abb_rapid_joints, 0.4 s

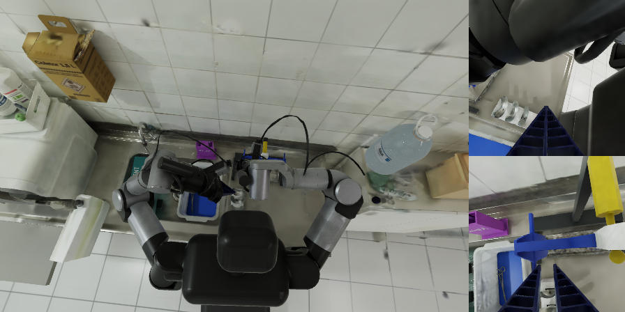R joints -112 -58 68 -120 -84 86 13, 393 -51 363, 53 7 -84, -15 -97 -17, 18. L joints -71 55 -4 -122 118 90 67, 243 14 485, -5 -78 -62, -90 -23 36, 0. Camera 53 12 1326, 37 0 -93, 2 -100 1
T_ROB_R: MoveAbsJ [-112.0,-57.7,67.8,-119.9,-84.4,86.1,13.4], vmax, fine, tool0;
T_ROB_R: g_MoveTo 17.6;
T_ROB_L: MoveAbsJ [-70.9,55.3,-4.3,-121.6,117.7,90.0,66.9], vmax, fine, tool0;
T_ROB_L: g_MoveTo 0.0;

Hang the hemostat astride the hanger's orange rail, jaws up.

T_ROB_R: MoveAbsJ [-112.0,-57.9,67.9,-119.8,-84.4,86.5,13.5], vmax, fine, tool0;
T_ROB_R: g_MoveTo 17.7;
